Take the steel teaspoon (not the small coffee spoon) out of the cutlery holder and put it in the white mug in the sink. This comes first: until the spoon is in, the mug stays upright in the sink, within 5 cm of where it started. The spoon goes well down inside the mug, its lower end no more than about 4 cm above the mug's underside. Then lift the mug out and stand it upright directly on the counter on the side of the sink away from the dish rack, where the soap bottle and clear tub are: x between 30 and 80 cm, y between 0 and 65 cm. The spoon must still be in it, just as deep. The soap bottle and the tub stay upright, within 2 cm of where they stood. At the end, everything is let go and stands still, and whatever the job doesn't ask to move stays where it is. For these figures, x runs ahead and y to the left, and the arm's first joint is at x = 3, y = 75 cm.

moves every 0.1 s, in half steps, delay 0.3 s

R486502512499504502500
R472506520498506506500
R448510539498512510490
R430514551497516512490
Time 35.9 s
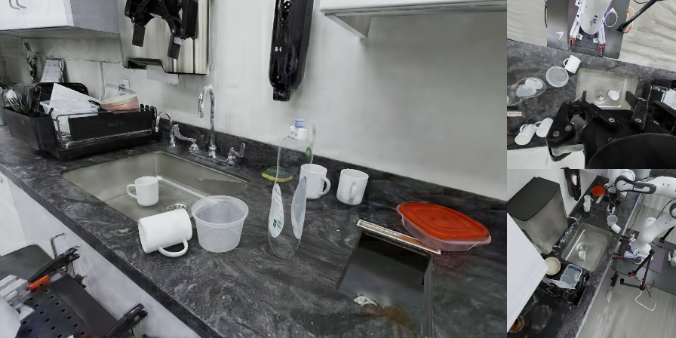C521 R450497385478597501412480544084e392436291

R420516559496518514493
R442514545498514510500
R443514545498516510493
R440514548497518512493
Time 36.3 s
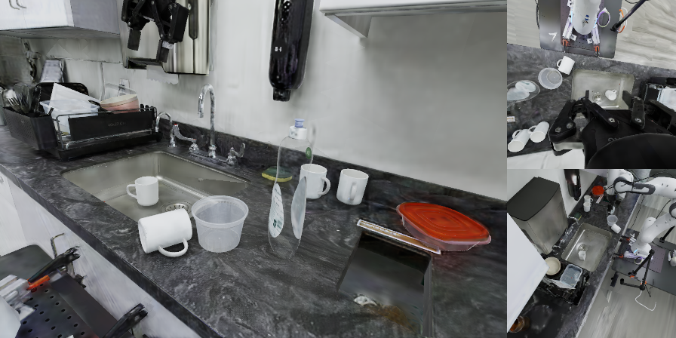C521 R443498390474596501415476547073e393436292

R430516557498522514495
R443514547498518510500
R440516548498518510493
R435514550497518512493
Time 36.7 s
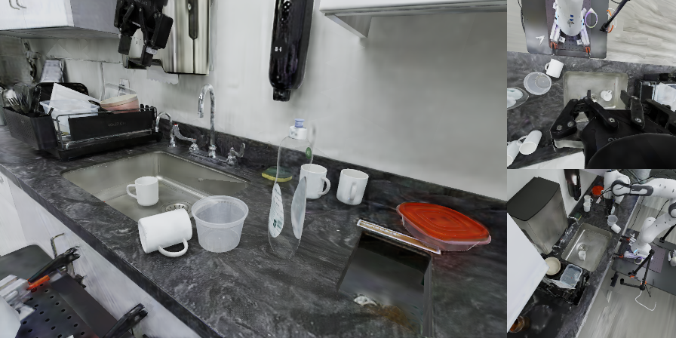C521 R434500397468595501420472553066e393435295

R425516557496520514495
R441514546497516512500
R440514548497518512493
R437514551497520512493
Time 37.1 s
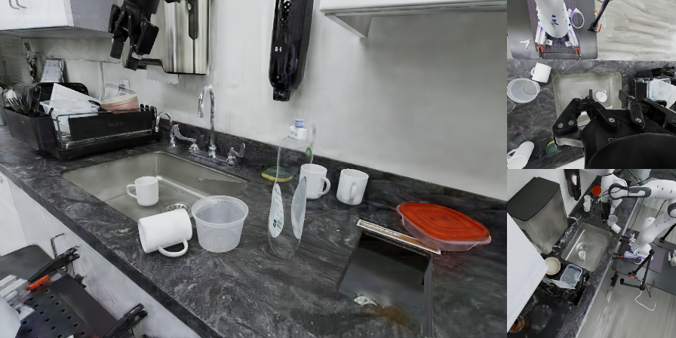C521 R425502404463593502425469559059e394435297

R427516558496522514495
R441514546497518512500
R438514547497518512493
R437514551497518512493
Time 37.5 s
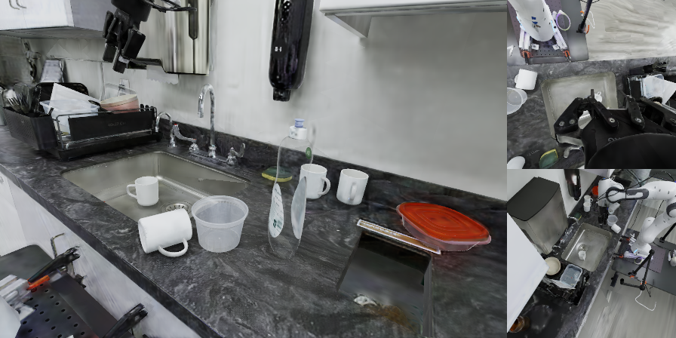C521 R415503411458591504432466565052e395434300

R427514558496520514495
R441512546497516512500
R438514547497518512493
R437514551496520514493
